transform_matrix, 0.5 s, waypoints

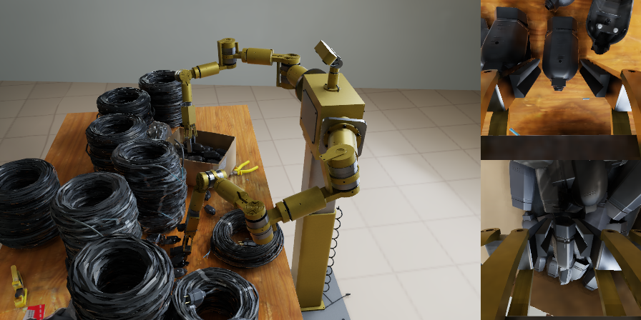R 549 -306 132, -2 37 -93, -41 -85 -33, 29. L 593 301 14, 25 0 -97, -1 -100 -1, 59. Camera 492 1559 1326, -9 -82 -56, -99 11 0
right matrix: 0.913 -0.407 -0.019 0.549 -0.371 -0.850 0.374 -0.306 -0.168 -0.335 -0.927 0.132; gripper: 0.029
left matrix: 0.969 -0.013 0.246 0.593 -0.015 -1.000 0.004 0.301 0.246 -0.007 -0.969 0.014; gripper: 0.059

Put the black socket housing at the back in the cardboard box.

right matrix: 0.916 -0.400 -0.015 0.550 -0.366 -0.852 0.375 -0.308 -0.163 -0.338 -0.927 0.142; gripper: 0.091
left matrix: 0.969 -0.014 0.247 0.592 -0.015 -1.000 0.003 0.300 0.247 -0.007 -0.969 0.027; gripper: 0.030
